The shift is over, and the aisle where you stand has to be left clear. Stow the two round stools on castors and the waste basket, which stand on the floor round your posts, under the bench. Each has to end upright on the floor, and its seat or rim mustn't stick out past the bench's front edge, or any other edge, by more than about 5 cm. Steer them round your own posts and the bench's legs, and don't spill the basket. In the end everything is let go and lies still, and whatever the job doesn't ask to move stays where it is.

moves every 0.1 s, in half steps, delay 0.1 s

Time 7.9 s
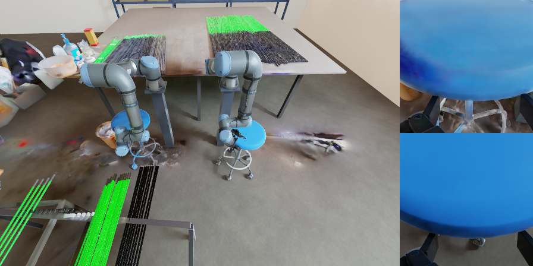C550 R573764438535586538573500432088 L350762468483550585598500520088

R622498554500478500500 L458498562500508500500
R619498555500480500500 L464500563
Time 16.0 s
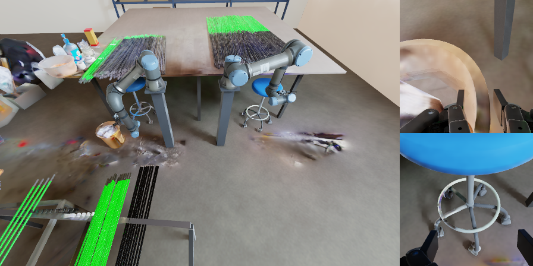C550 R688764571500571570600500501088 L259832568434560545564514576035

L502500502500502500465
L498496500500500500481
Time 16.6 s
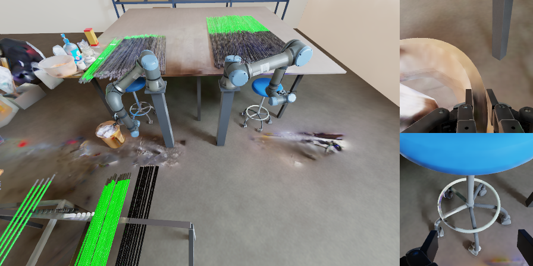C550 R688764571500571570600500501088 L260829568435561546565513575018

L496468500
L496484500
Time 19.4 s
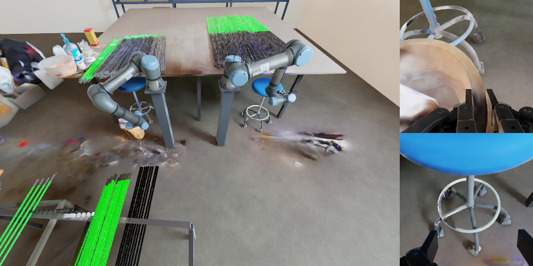C550 R688764571500571570600500501088 L335825569503560580598514486018

L605498492500542500490
L605500494500542498490
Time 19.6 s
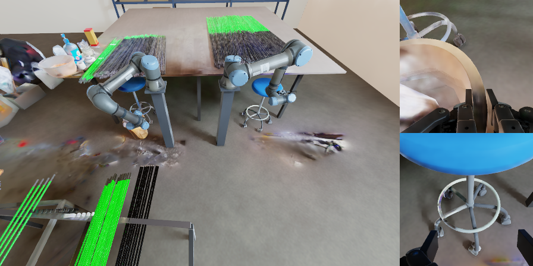C550 R688764571500571570600500501088 L344825568513561578595514473018

L603498496502542498490
L600498503500542498490
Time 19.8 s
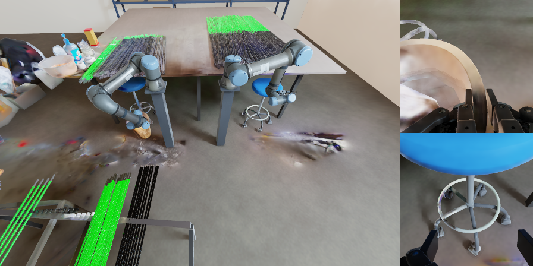C550 R688764571500571570600500501088 L353825567524561576591514460018

L598498509502542500490
L598500523500544498490
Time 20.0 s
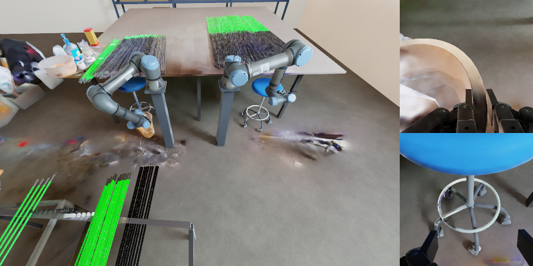C550 R688764571500571570600500501088 L361825567533561572585514449018

L598498529502544498490
L598498549500542498490
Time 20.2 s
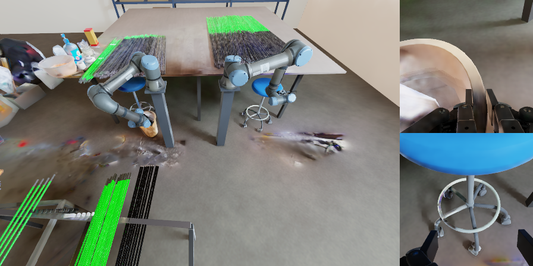C550 R688764571500571570600500501088 L370825570543561566577514437018

L597498561502538500490
L587502574500528498490
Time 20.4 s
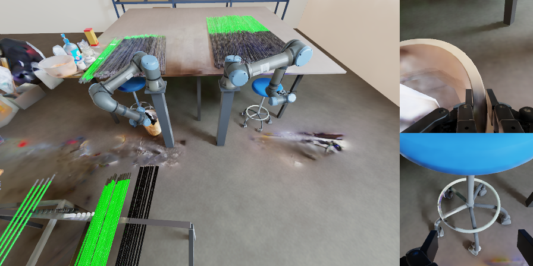C550 R688764571500571570600500501088 L378825574551561561568514428018

L575502573500520498490
L558510570500510498490
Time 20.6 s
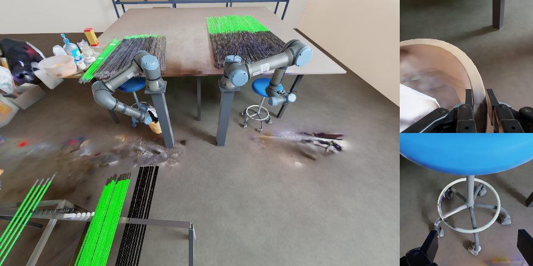C550 R688764571500571570600500501088 L384826581555561557563514424018

L548514565
L535522554
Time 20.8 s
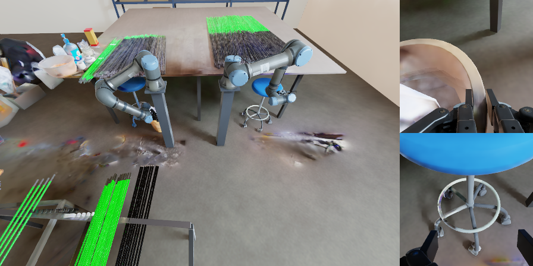C550 R688764571500571570600500501088 L389827587557561556561514422018

L528522543502498498490
L518522526
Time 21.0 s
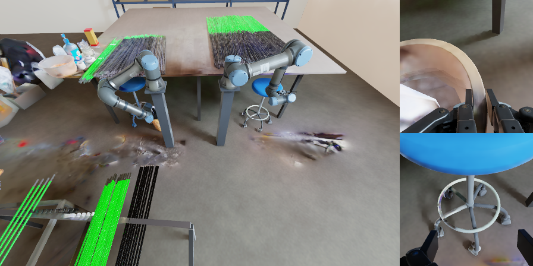C550 R688764571500571570600500501088 L391829591556561556562514422018

L513520515
L507512507
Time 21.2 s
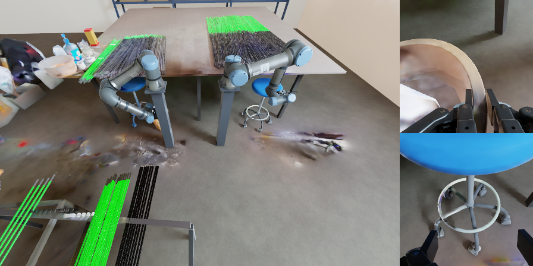C550 R688764571500571570600500501088 L391831592556560557562515423018

L506506505
L506500503
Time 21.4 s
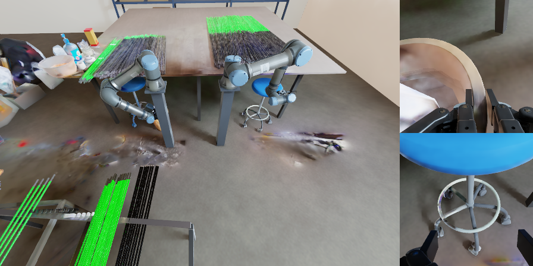C550 R688764571500571570600500501088 L392831592556560557562515423018

L506500501
L506500501
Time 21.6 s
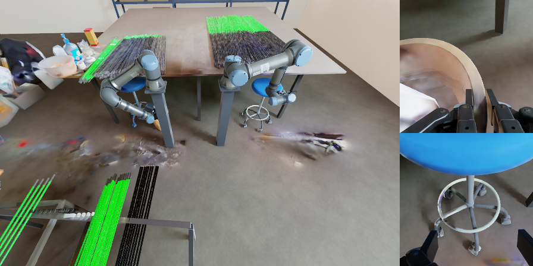C550 R688764571500571570600500501088 L392831592556560557562515423018

L506500501
hold
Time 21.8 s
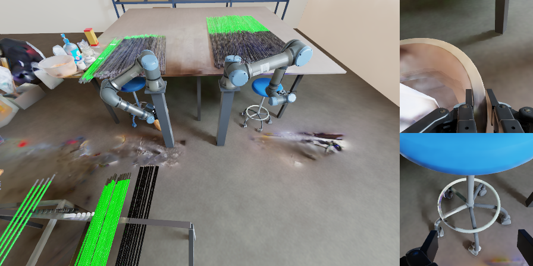C550 R688764571500571570600500501088 L392832592556560557562515423018

hold
hold
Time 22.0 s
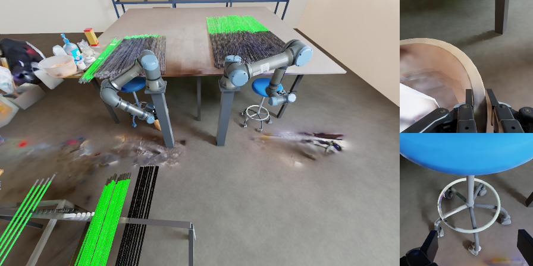C550 R688764571500571570600500501088 L392831592556560557562514423018

hold
hold
L500500500500500500518
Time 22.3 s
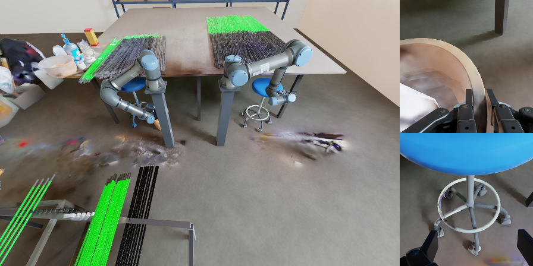C550 R688764571500571570600500501088 L392831592556560557562514423018

L498500500500500500518
L498498500500500500520
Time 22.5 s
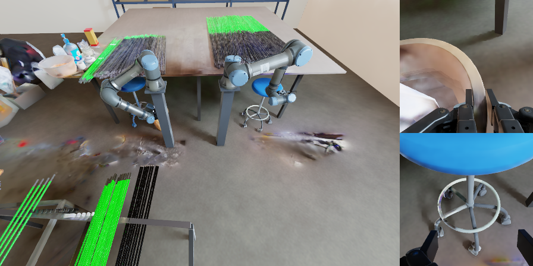C550 R688764571500571570600500501088 L392831592557560557562514423024

L498498500500500500513
L492486495
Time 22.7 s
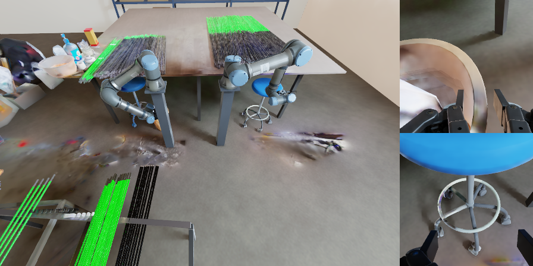C550 R688764571500571570600500501088 L392831592557560557562514423037

L489476491
L480452480
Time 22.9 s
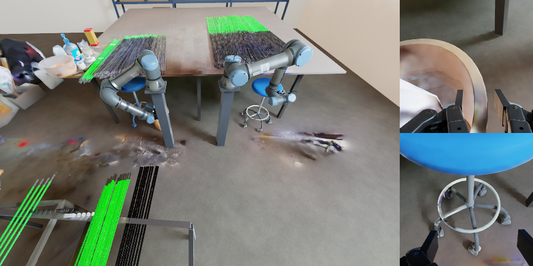C550 R688764571500571570600500501088 L392829592557560557562514423037

L474438473
L467422467500500500530
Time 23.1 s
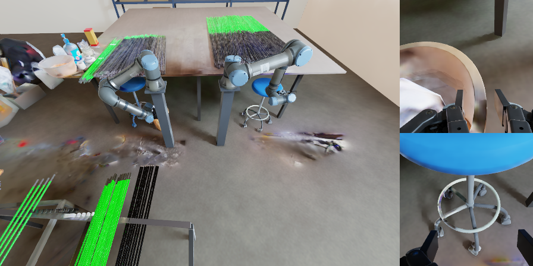C550 R688764571500571570600500501088 L390824590557560557562514423037

L467418467500500500530
L469424469500500500540
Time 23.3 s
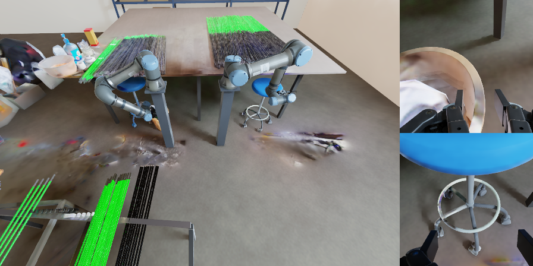C550 R688764571500571570600500501088 L387817587557560557562514423050

L472432473500500500537
L480452480500500500524
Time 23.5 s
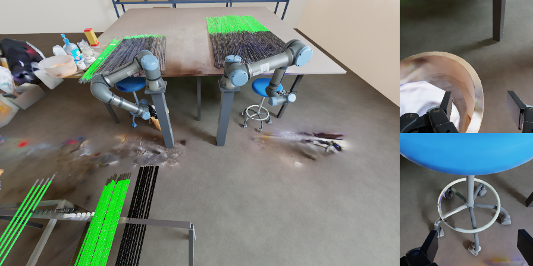C550 R688764571500571570600500501088 L384811584557560557562514423076

L485466485500500500511
L493484493
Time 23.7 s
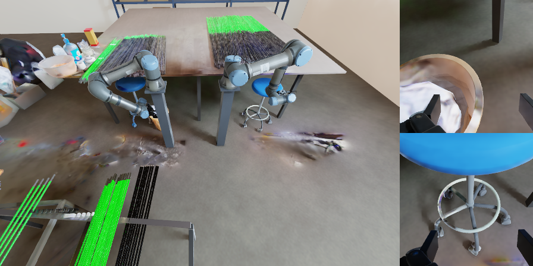C550 R688764571500571570600500501088 L383807583557560557562514423087

L496492498
hold
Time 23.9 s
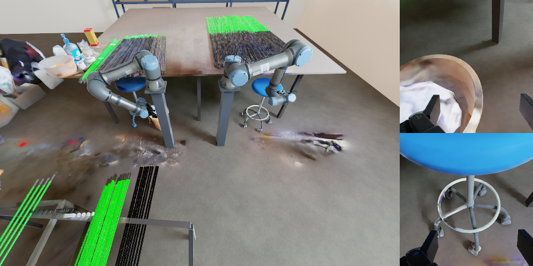C550 R688764571500571570600500501088 L382807582557560557562514423087

hold
hold
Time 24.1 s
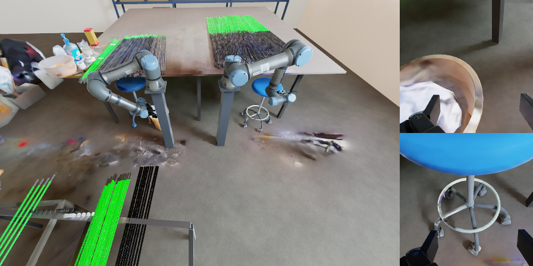C550 R688764571500571570600500501088 L382807582557560557562514423087

hold
hold
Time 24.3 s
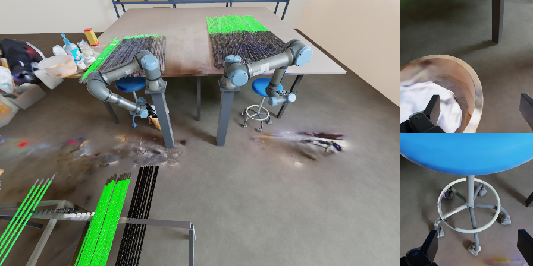C550 R688764571500571570600500501088 L382806582557560557562514423087

hold
hold
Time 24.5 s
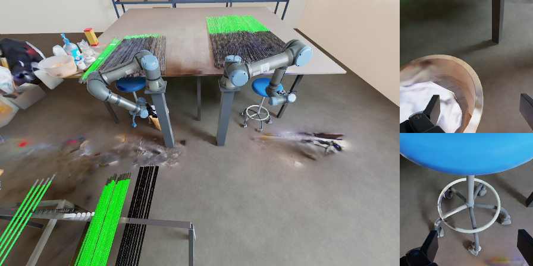C550 R688764571500571570600500501088 L382806582557560557562514423087

hold
hold
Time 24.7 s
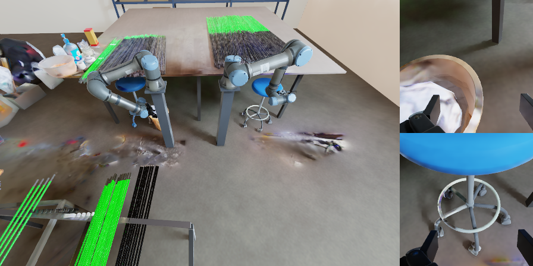C550 R688764571500571570600500501088 L382806582557560557562514423087

hold
hold
